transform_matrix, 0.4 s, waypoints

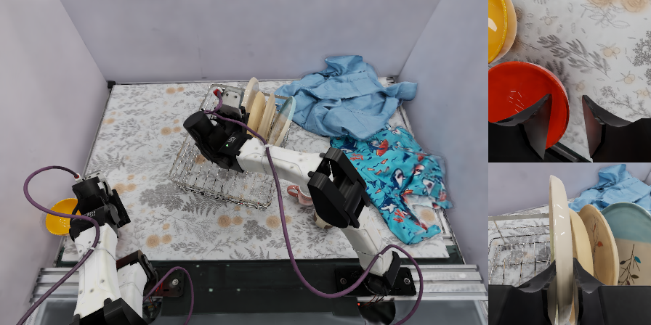R 423 35 204, 90 -42 -9, -42 -91 6, 13. L 159 416 56, 44 40 -81, 52 -84 -13, 36. Camera -128 22 849, 52 2 -86, 0 -100 -2
right matrix: 0.106 -0.419 0.902 0.423 0.019 -0.906 -0.423 0.035 0.994 0.062 -0.088 0.204; gripper: 0.013
left matrix: 0.731 0.524 0.436 0.159 0.368 -0.842 0.395 0.416 0.574 -0.129 -0.808 0.056; gripper: 0.036

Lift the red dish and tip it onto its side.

right matrix: 0.129 -0.399 0.908 0.425 0.009 -0.915 -0.404 0.039 0.992 0.060 -0.114 0.171; gripper: 0.000
left matrix: 0.752 0.506 0.422 0.155 0.357 -0.851 0.385 0.415 0.554 -0.138 -0.821 0.045
